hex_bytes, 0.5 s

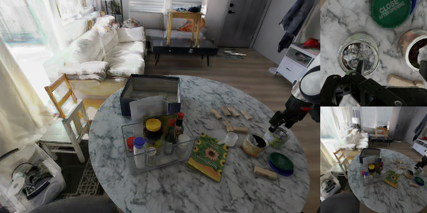R 520 451 449, -1 100 1, -95 0 -30, 87. Camera 566, 3 62 78, 100 -5 0

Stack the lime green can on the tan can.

8346A7842800800800000
